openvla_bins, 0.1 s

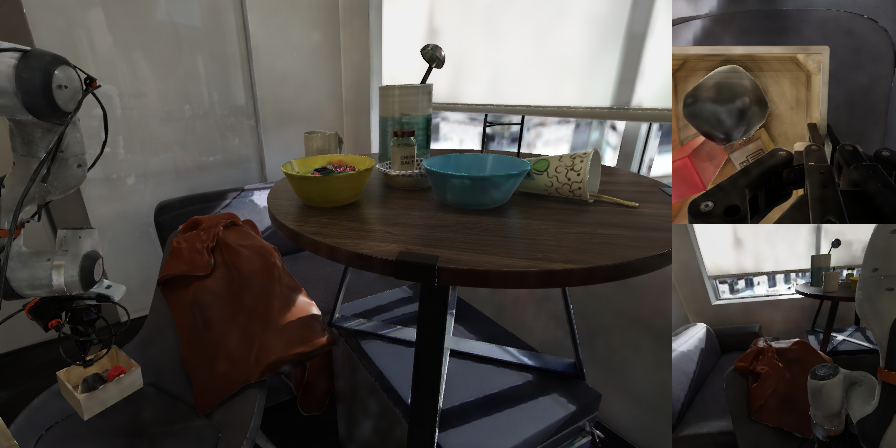R -621 343 910, -8 97 21, -81 -19 56, 6. Camera 209, -5 -93 -36

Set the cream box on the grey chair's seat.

128 139 132 128 128 128 1
